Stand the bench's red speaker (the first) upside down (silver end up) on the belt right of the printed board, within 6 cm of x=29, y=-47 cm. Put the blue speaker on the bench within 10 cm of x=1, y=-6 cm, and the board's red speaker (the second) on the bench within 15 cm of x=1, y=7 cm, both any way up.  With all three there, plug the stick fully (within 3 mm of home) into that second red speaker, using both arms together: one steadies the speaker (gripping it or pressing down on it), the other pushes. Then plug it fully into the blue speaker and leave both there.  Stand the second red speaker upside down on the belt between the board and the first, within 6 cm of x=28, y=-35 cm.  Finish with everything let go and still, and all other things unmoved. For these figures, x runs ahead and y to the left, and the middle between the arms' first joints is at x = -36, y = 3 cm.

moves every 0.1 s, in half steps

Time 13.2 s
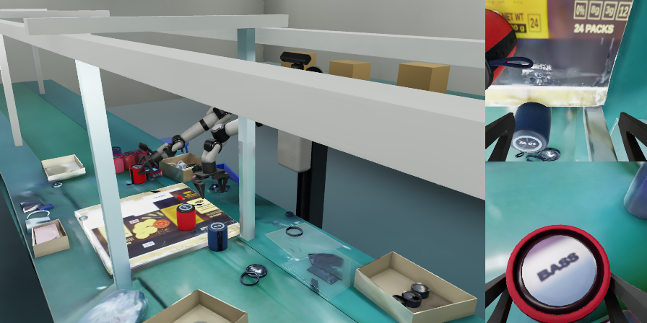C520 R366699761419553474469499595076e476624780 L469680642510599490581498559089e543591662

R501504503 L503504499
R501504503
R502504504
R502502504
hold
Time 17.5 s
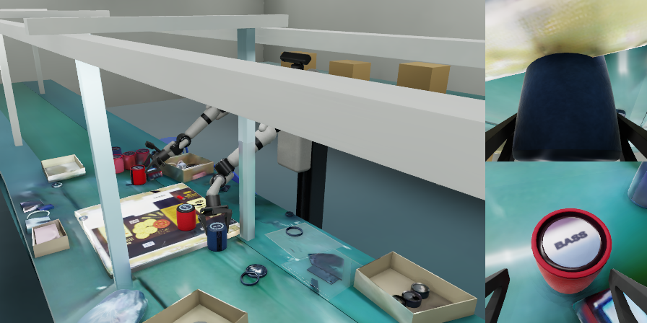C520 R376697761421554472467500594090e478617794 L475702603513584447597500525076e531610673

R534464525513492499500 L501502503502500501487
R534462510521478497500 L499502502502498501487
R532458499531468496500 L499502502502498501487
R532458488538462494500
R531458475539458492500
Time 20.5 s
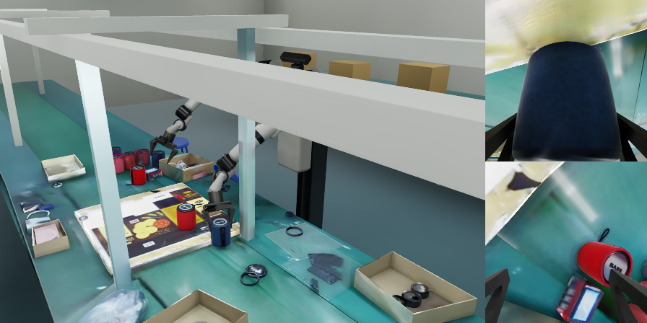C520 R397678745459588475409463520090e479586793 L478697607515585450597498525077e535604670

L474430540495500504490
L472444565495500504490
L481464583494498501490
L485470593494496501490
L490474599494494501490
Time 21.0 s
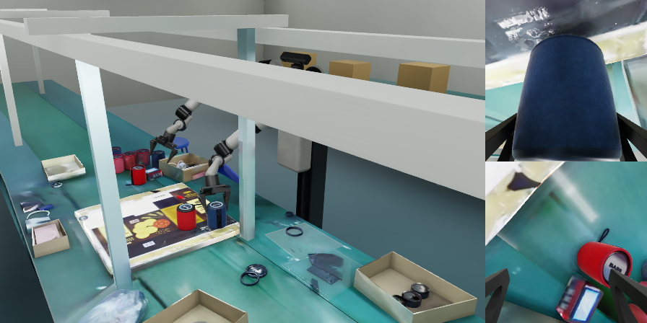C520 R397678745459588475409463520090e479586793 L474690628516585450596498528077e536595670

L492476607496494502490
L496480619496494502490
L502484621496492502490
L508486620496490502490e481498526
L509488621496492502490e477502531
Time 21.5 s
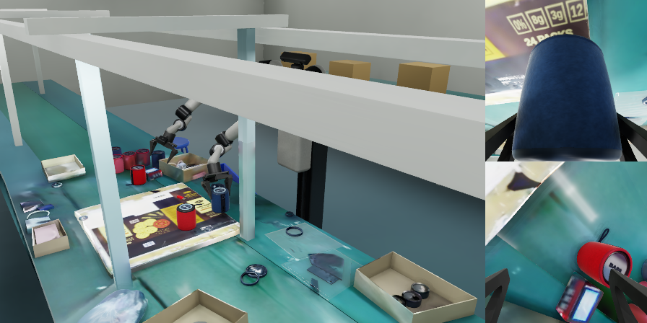C520 R397678745459588475409463520090e479586793 L477689659521585451593498536077e532592676

L507492617496492502490
L505496616496492502490
L506500614497492501490
L506504614499494502490
L508510608499494502490
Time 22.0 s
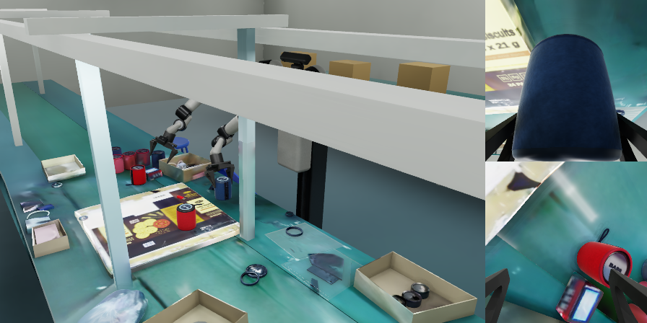C520 R397678745459588475409463520090e479586793 L479689689524585453590499543077e525596687

L507514598496494502490
L507528574496494502490
L505538561499496502490
L504540534
L498536513
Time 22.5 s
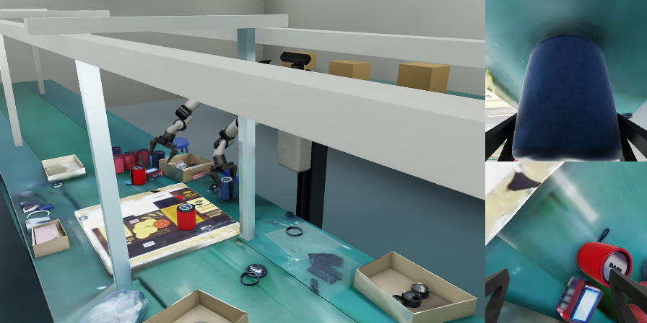C520 R397678745459588475409463520090e479586793 L483698706528585455588496547077e521605698

L492524497495500504490
L489516491494500506490
L487506494496502507490
L489504491495502504490
L491502492e498496511
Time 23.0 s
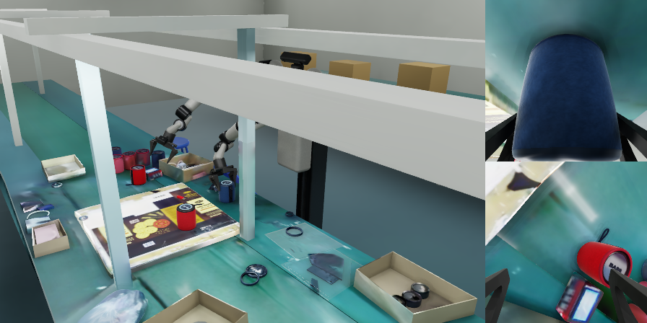C520 R397678745459588475409463520090e479586793 L482701706528584454587498549077e521608700

L492500490
L488500492
L490500493
L491500492
L489500491
L489500491
L491500492
L496500495499502502515
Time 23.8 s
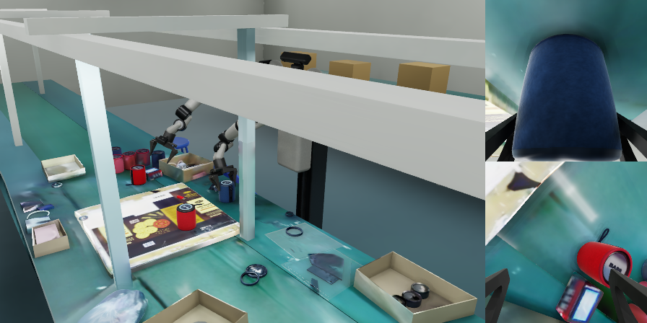C520 R397678745459588475409463520090e479586793 L482701706528584454587498549077e520608701

L501502503500500500515
L500500500500500500512
hold
L491486499
L487474506
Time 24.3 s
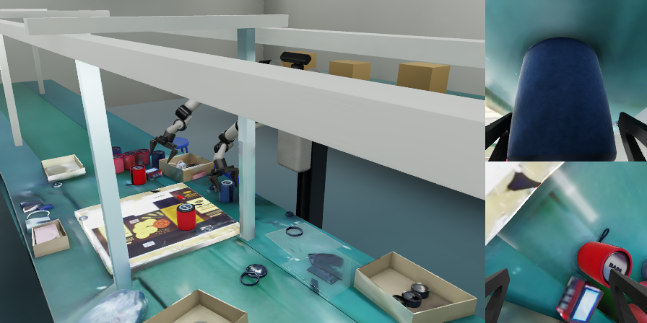C520 R397678745459588475409463520090e479586793 L483701707529584455587496550089e520608700

L479452510497498505500
L468434512499496509500
L460434481504482519500
L458444444509470530500
R509504487506494499500 L457460390508458539500
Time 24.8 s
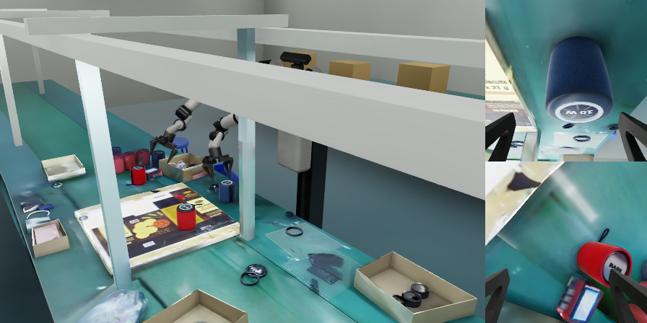C520 R397678745459588475409463520090e479586793 L475688707522592467579503561089e521602694

R519506474511488498500 L462472368508452539500
R542510444522476495500 L462478368511452541500
R562512414529466493500 L469486372511454541500
R572510390533458490500 L480498374514452538500
R575508386535456490500 L483500376515452536500
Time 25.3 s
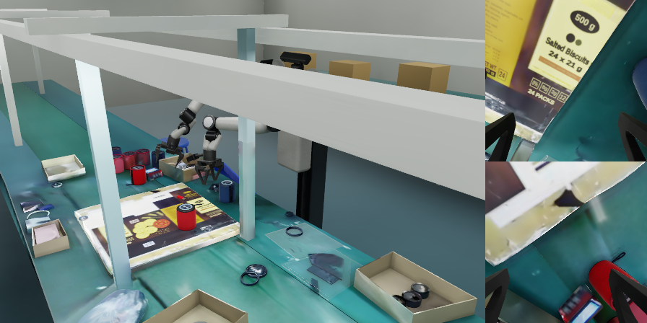C520 R410681730469594488406468488090e478584782 L463682678495599484543517589089e534610669

R574510391537456491500 L483502381515454536500
R574514391535456490500 L482504385516456537500e562538450
R574518395534456491460e510516408 L478504388515456539500e555526460
R572522397536456493460e515522404 L475496381514454538500
R572534401537458491460 L473492381514454538500
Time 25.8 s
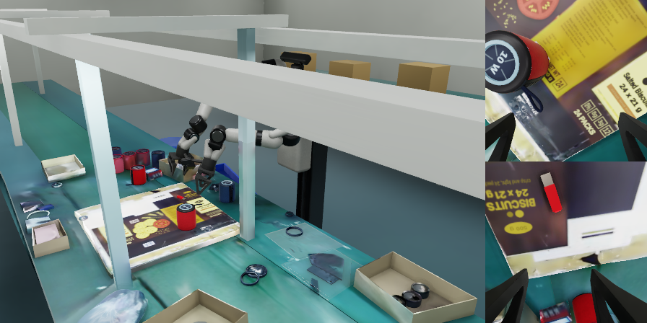C520 R426684705476597509417485446048e481586760 L455679651464593492500508600089e547621658

R569544406534460491479 L481500394516458534500
R557562432525468490500 L488504423511470524500
R541570455517476492500 L494504443505478515500
R519558486511488495500 L496502473500490507500e503522507
R504544505505498496500 L498500492e499520509
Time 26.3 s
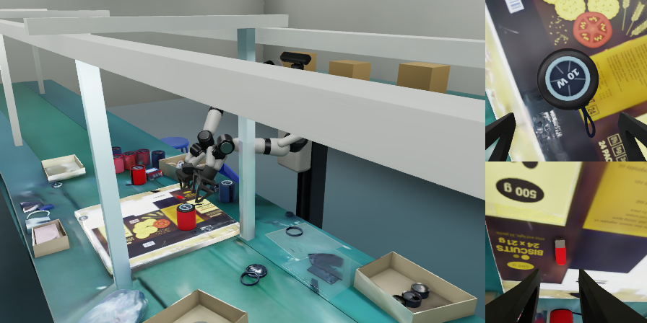C520 R435696693478595521429499429034e486596743 L452679635451586490478499598089e552626657

R502524504
R503512502 L498500506
R508506496
R506504494
R508504496
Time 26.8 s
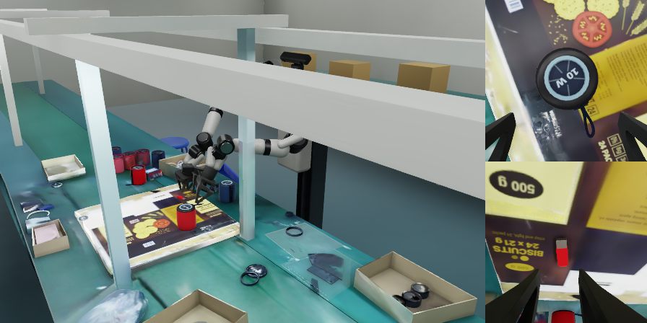C520 R434698695478595522429500430034e486598743 L452680636451586490478499598089e552628658

R508504496
R504504498
R503504499
R504502498
hold
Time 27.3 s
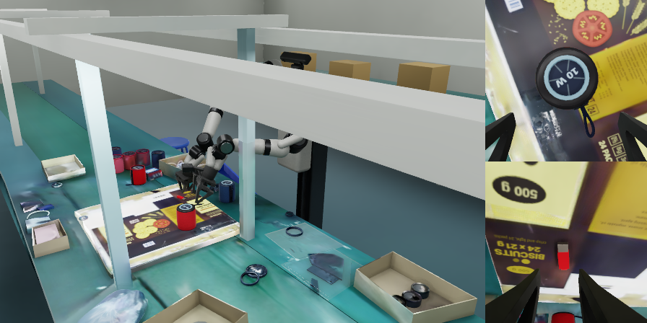C520 R435698694478595522429500429034e486598743 L452680636451587490479499598089e551628658

hold
R497508501499498502500 L492512497
R493518503500494500500 L483522496
R491538506500492500500 L470546495
R486548510 L458556491
R492546509 L457556496
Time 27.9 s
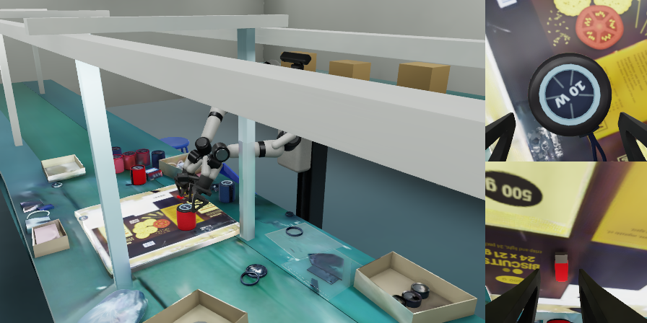C520 R433705696478595522432501427034e487603742 L447691634452587490478500598089e545626662

R497538505 L461550501
R497526498 L471532500
R497518498 L478516500
R498508496 L487502498501500503473
R501508498 L491496499501500503473
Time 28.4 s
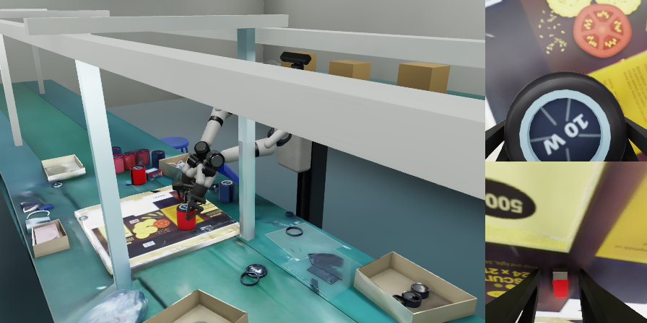C520 R432709696478595522432501427035e488607741 L443698634452587490479500598078e537623667

R500506500499498502466 L496498499502500501484
R502506501499498502466 L496498499502500501487
R501508503500498500478 L496498499502500501487
R501506498497498501488 L496498499501498503487
R502506501499498502488 L497498501e503508499
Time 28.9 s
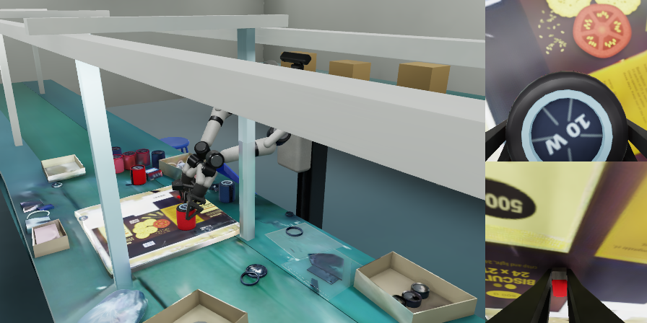C520 R432709696478595521432500427014e488607741 L442698634452587491479499598076e537623667

R502504501499500502488
R501504498 L499496497
R500504500
R499504502
R502504501
R502504501
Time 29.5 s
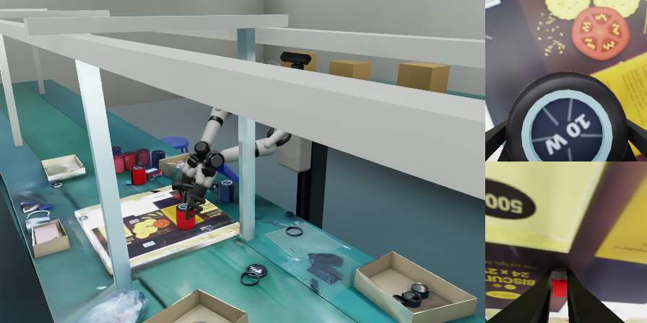C520 R432709696477595521432500427014e488607741 L442698635452587490479499598076e538624667

R500504500 L502488501500502500490
R499504502 L503476502
R499504502 L524460518500516500490
R502504501 L547454534500530500490
R502504501 L582470549499548497490
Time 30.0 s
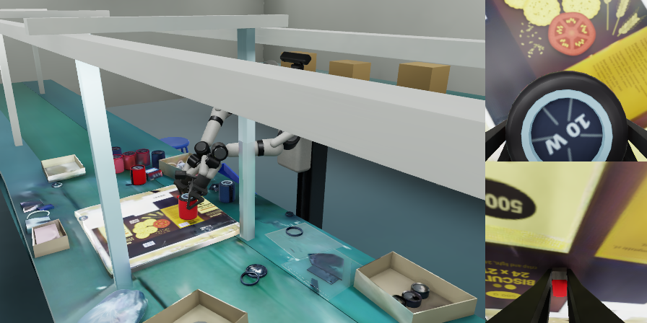C520 R432709696477595521432500427014e488607741 L446688642449586499495499600076e548624660

R499504502 L609488557499558497490
R499504502 L620502565499562497490
R499504502 L616500564501562498490
R502504501 L615504566498562499490
R502504501 L610500562497562501490
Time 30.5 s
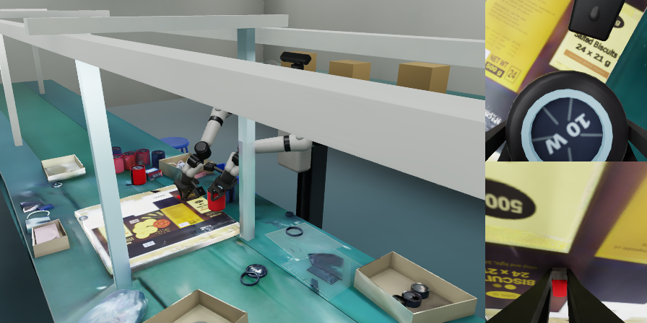C520 R432709696477595521432500427014e488607741 L475689662457587527549497587076e574615647

R500504500 L604498564497564501490
R500504500 L605502566497564501490
R499504502 L605508569498564499490
R502504501 L607514570498564499490
R502504501 L605522569498564499490
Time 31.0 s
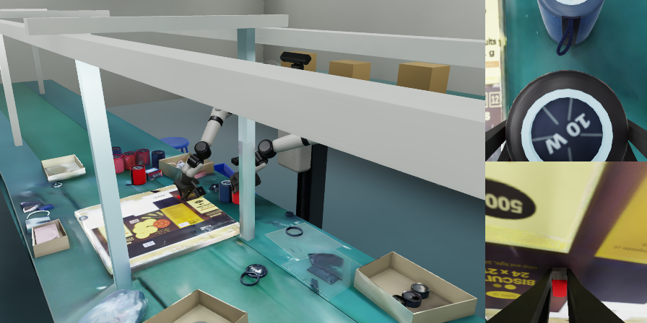C520 R432709696477595521432500427014e488607741 L501692680477586545588499547076e588605646

R499504502 L604528571500564500490
R499504502 L582536554500550500490
R499504502 L562542541501538498490
R501504503 L533538519499520497490
R502504501 L516534505499506497490
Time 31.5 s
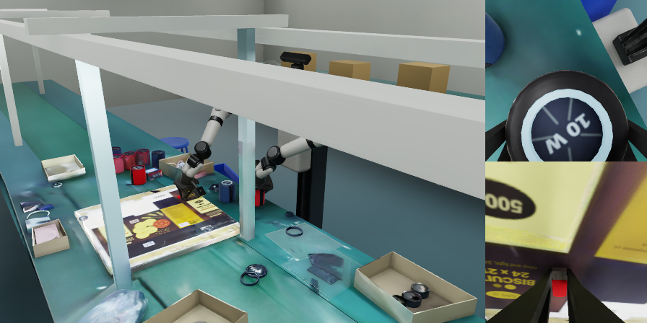C520 R432709696477595521432500427014e488607741 L516700690493587549599500515076e591605646

R502504501 L505522503
R500504500 L503514502
R502504501 L501506503
R499504502 L501504503
R502504501
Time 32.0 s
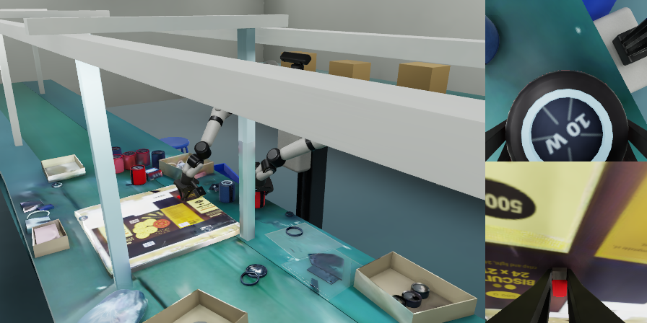C520 R432709696477595521432500427014e488607741 L516702691493587549599500515076e591606646

R499504502 L503504499
R501504503
R501504503
R502504501
R503504499
R502504501
R502504501
R502492501 L500500500500500500515
R502478501 L499500502500502500515
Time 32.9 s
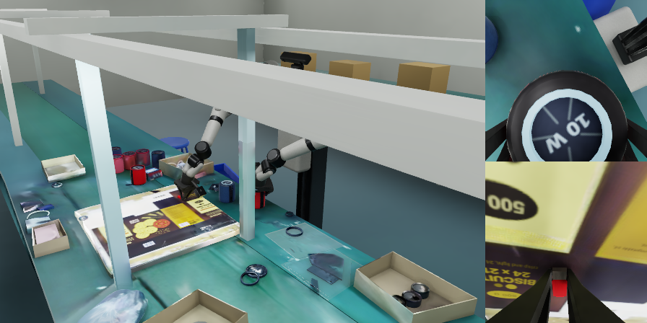C520 R433709696478595521433500426014e487605742 L516702691493587550599500515082e591606646

R508456498490508493490 L500500500500500500512
R507438500482518488490
R498430506470534480490 L504490491
R501438506462544475490 L503478488
R512448508458546470490 L503456473502498501500
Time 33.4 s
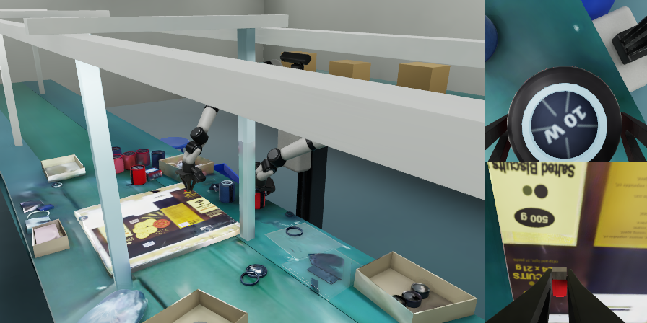C520 R440697693501600499418500442014e481596754 L517700690493586550599499515089e592605647

R521454509458546470490 L500436467505498503500
R523456508459546468490 L490432457511488512500
R521456509460546469490 L485438461520478520500
R522458510459548468490 L474450464527470528500
R531468511458546465490e491518602 L468458465532466531500
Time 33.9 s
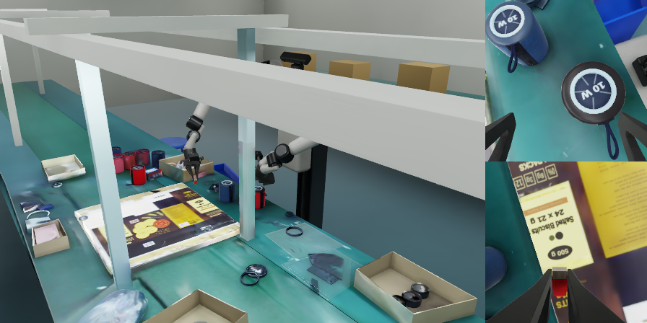C520 R448684691521588457404511475014e476593776 L511684682470574560594514530089e599597647

R534470510458546465490e497526599 L464468467535464530500
R531470511458546465490 L460472469535464530500
R534472510459546464490 L453472476534464532500
R532472506459546464490 L450472481534464532500
R536472504459544464490 L449472490534466532500
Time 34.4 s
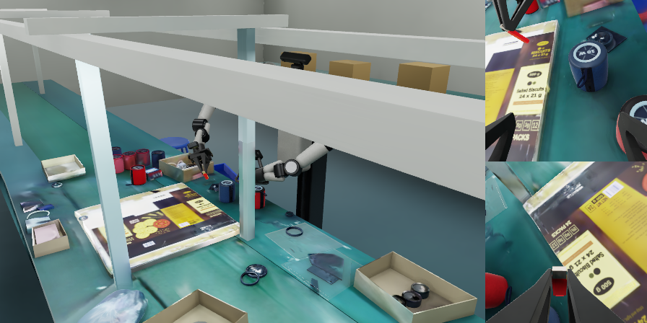C520 R458674689521556420408538502014e477599796 L499676674433541562574525563089e600603647

R536472504461544465490 L445470497536466533500
R536474504461546465490 L447470511530474527500
R539478502459546464490 L449470519523480520500
R546486504460544462490 L460474521512490510500
R550492504461542460490 L471480519507496504500
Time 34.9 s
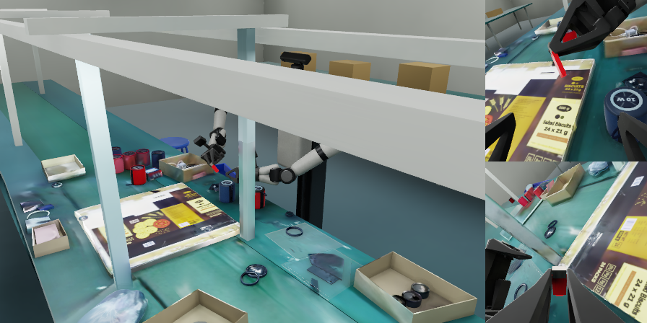C520 R468664687497516401427567513014e482609807 L488669677418517555557523578089e597612647

R547488497461542460490 L485488512
R548488493461542460490 L493494503
R553502485467534466490
R561510473474526471490e530602476
R548516474488514482490
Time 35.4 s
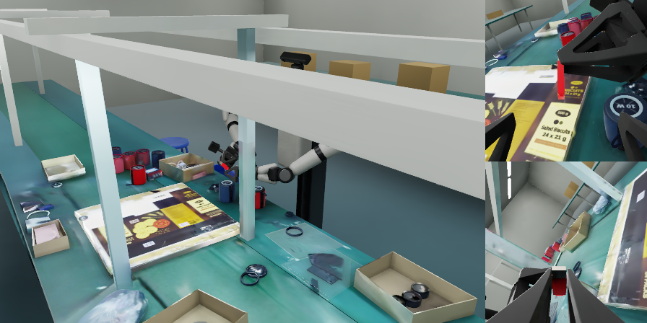C520 R479663684469492405451587509014e487628806 L487669679418516555557523579089e597613647

R535516480496506492490
R512506489
R502508497
R500504500
R500506500
R502506501
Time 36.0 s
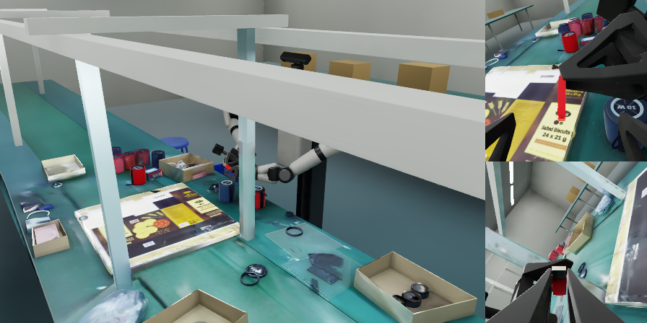C520 R481663682467490406452588507014e489633803 L487669679418516555557522579089e597613647

R502506501
hold
hold
hold
hold
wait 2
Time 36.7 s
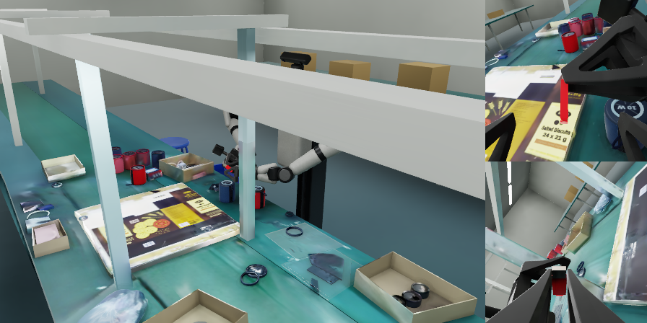C520 R482663682467491406453588508014e489633803 L487669679418516555557522579089e597613647

L497496501500500500460
L495490504500500500460
L492486504499500502460
L492484504499500502465
L491490506497500501481
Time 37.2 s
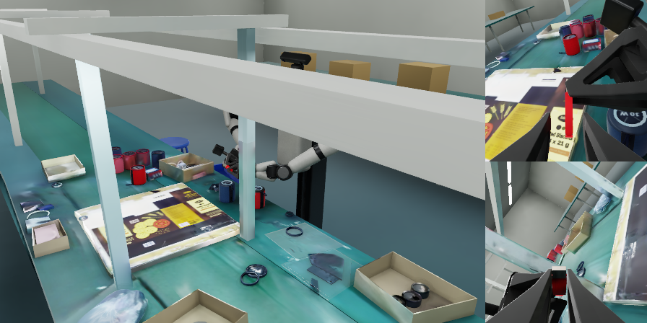C520 R482663682467491406453588508014e489633803 L485666679418515554557523579023e597612647

L492492509500500500493
L495496508
L493498510
L496498507500500500481
L498498503500500500481
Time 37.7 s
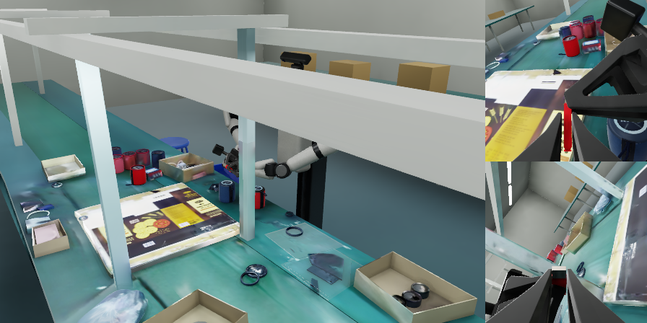C520 R481663682467491406452588508014e489633803 L484665681418516554557523579008e596612647

L498500499500500500492
L500500500500500500494
L500502500500500500494
L500502500500500500494
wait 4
R500498500500500500540
R500500500500500500540
R500500500498500499540
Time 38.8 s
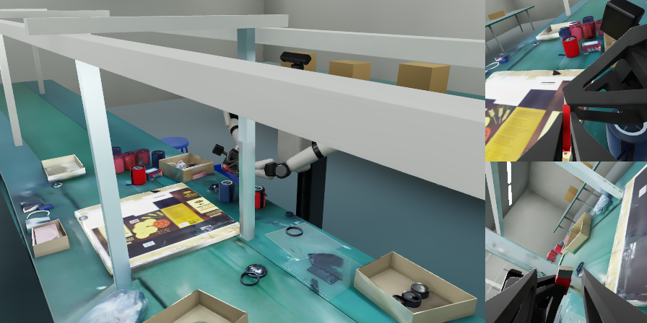C520 R481663682467491406452588508047e489633803 L484665681418515554557523579006e596612647

R500500500498500499540 L501500498498500499495
R498498499500500500536 L501500498498500499495
R498498499500500500523
R497500501500500500508
hold
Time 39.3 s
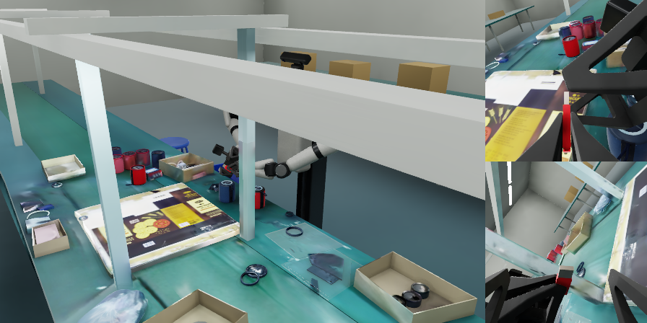C520 R481663682467491406452588508090e489633804 L483665681418516554557523579007e596612647

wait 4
R505502511 L509506494
R510502521 L520514487500502500494
R518508538506494506500 L549538477500510493494
R526516551511488512500 L573558469499516487494
R530524549521480526500 L590576466498520482494
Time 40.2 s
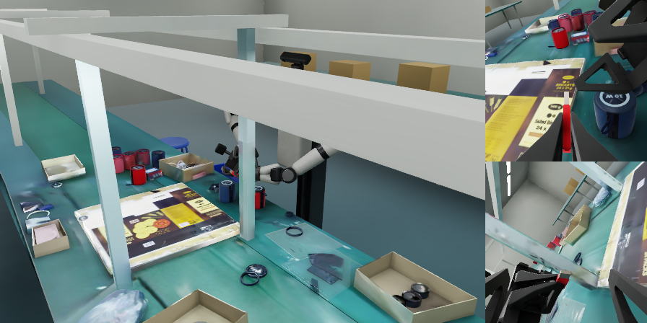C520 R486666690473494404448585509090e489628808 L493672677423521561564521574007e598611647

R534526536527472535500 L592578472499522480494
R528528526530468541500 L594578478499522480494
R527536525532468542500 L593578482499522480494
R529538521533468541500 L594578485499524480494
R532536516533468541500 L594580488499524480494
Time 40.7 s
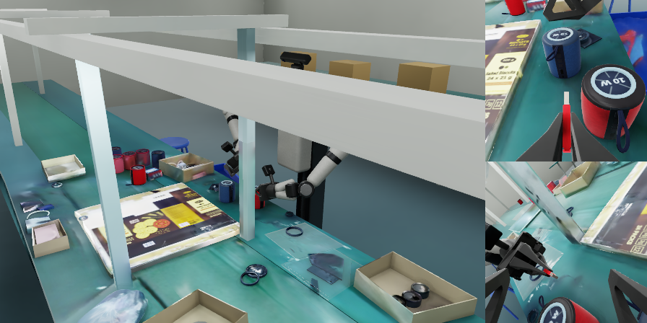C520 R497674695501515401420560508090e486616810 L516691671442534574580510559007e601613648

R530536513530468541500 L591578488499524480494
R528538511530468541500 L588576493500524481494
R531540508530468541500 L565554500500518488494
R536534504529466543500 L547538502500512493494
R534534503529466543500 L522518503499506497494
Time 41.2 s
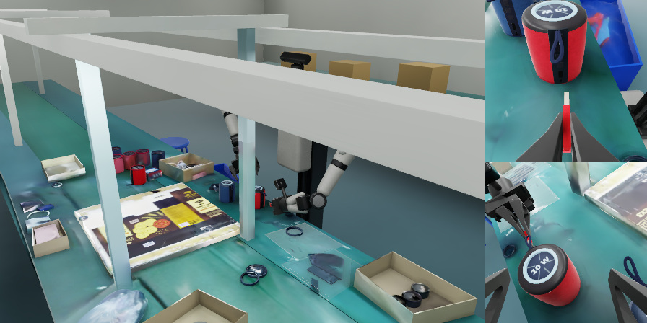C520 R506685699519546413404528494090e482608805 L532704669457541580588500547007e601618649

R534534503529466540500e488492471 L508506503
R532530502527468539500e488498468 L505502503
R533526500524470537500 L503502502
R524516497516476527500 L503504502
R517510497511484519500 L503502502
